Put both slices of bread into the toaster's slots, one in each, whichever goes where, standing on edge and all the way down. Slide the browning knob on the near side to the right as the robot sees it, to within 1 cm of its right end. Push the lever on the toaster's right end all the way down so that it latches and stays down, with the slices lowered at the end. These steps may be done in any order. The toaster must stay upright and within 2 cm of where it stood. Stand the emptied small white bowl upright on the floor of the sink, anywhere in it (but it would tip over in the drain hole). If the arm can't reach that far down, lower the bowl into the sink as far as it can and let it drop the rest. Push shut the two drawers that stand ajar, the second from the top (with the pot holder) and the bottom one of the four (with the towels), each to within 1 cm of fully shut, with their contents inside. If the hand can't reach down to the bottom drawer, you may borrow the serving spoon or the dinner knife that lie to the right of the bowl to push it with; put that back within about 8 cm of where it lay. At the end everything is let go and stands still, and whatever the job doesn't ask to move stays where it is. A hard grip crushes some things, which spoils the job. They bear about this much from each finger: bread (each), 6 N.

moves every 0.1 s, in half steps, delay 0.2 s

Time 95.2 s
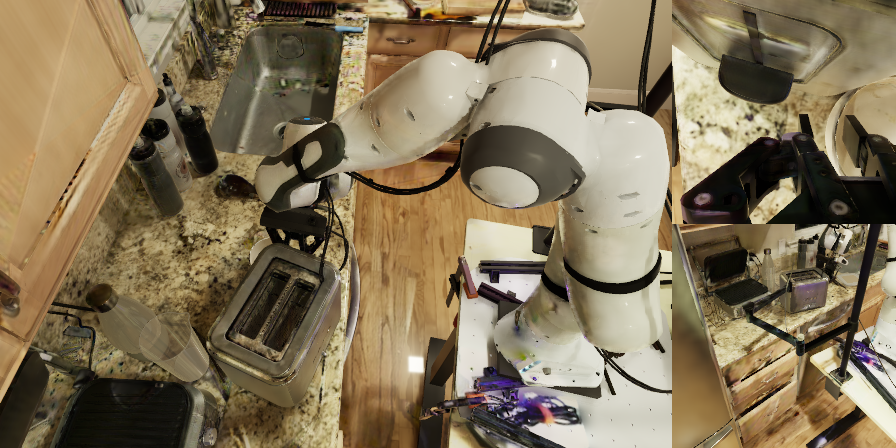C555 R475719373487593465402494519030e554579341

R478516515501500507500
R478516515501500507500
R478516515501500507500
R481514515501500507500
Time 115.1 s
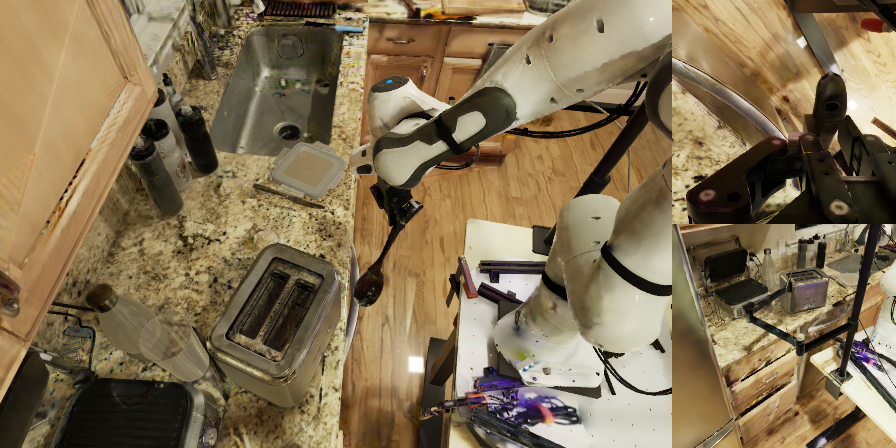C555 R538702381518597485572476435022e599562340

R475562355541462506490
R473570359536468513490
R471574363533470515490
R468586371526478517490
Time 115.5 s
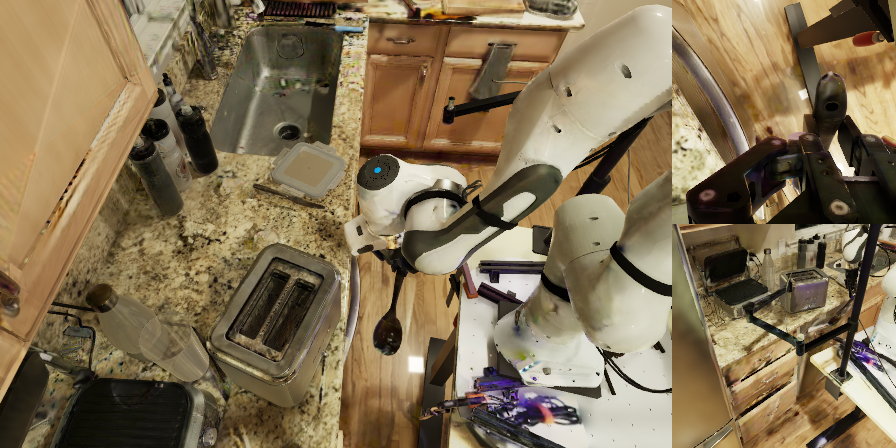C555 R537712356521597510587486452022e600562334

R464598375519482515490
R458612378512490513490
R451622379507494513490
R441630380505498514490
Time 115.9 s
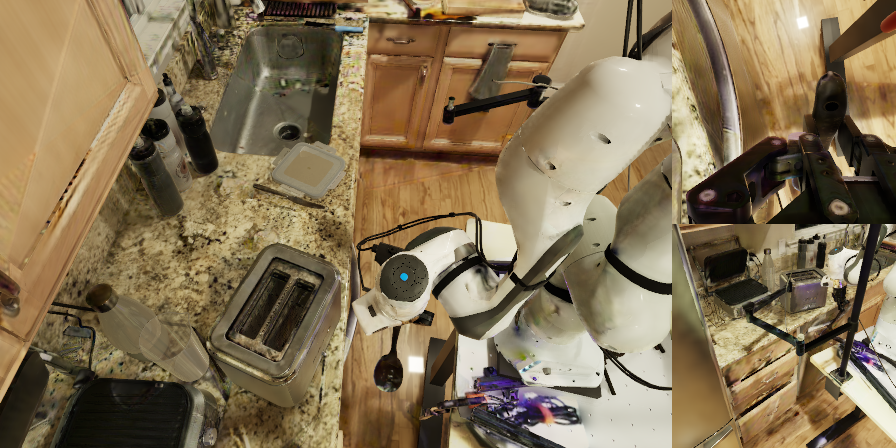C555 R536724336510596526594500465022e587563329

R433636380504498516490
R427642382505500520490
R425646384503502524490
R427634409502504528490
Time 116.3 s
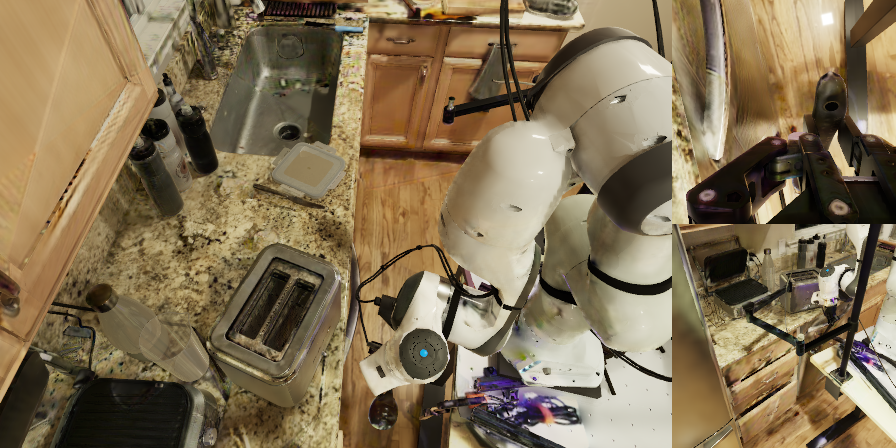C555 R533739317500596528595509471022e565572321

R429622435500506533490
R430592480496506534490
R427564518494506535490
R428542537494506535490
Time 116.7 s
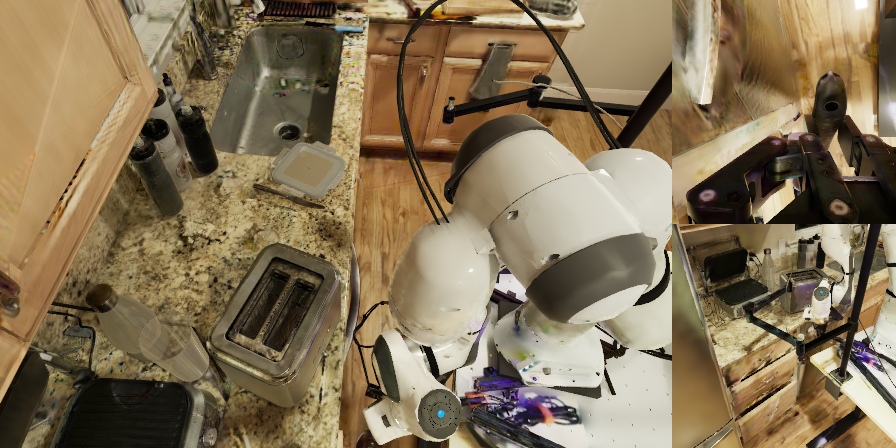C555 R529755303486595527594522472022e549585309

R429530538494508532490
R437528523496508528490
R437530509498510527490
R439522505501510521490
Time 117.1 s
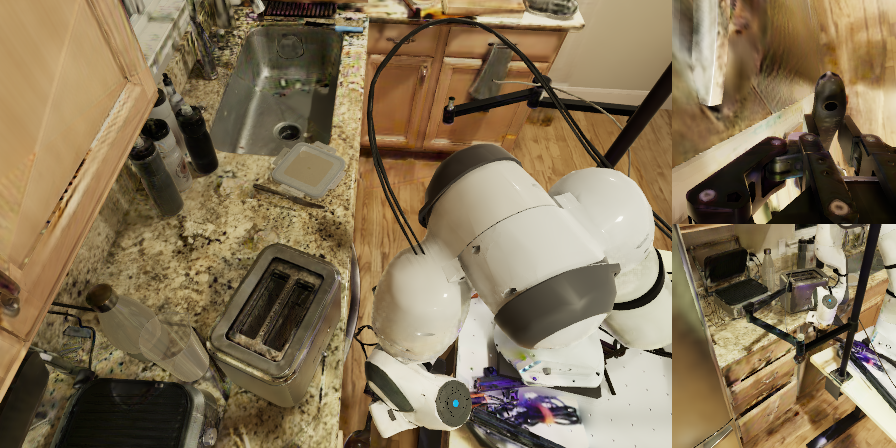C555 R525761307474594524591532473022e544591307

R439516502501510518490
R439510505501508516490
R440506506502508514490
R440504506501508513490
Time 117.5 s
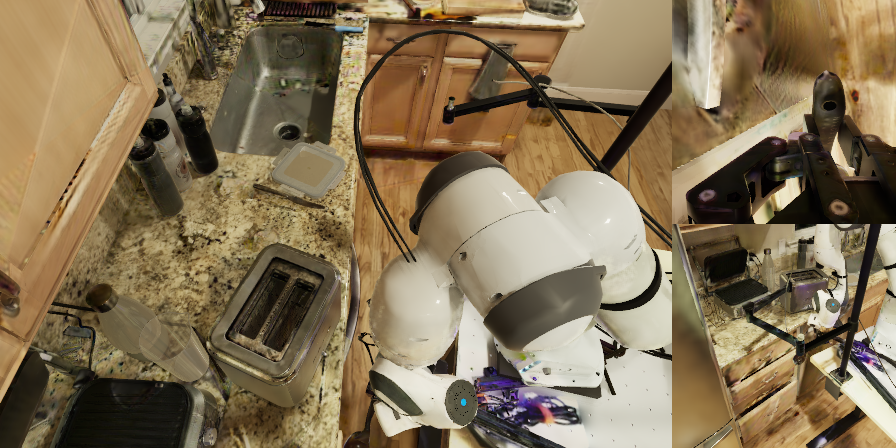C555 R525763307470592523589536472022e542593307

R442504508501510513490
R444504508501510513490
R457502507500508508490
R476502503500506506490
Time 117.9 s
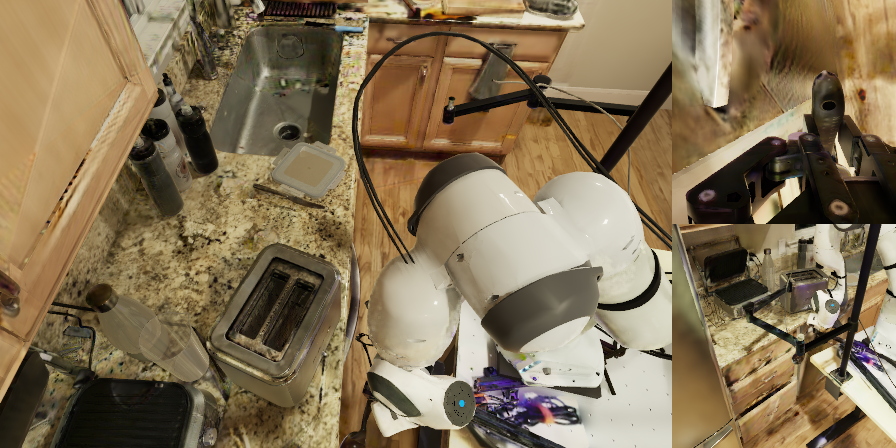C555 R521763307467591524587539471023e542593307

R493500504
R506498500
R506498500
R506498500
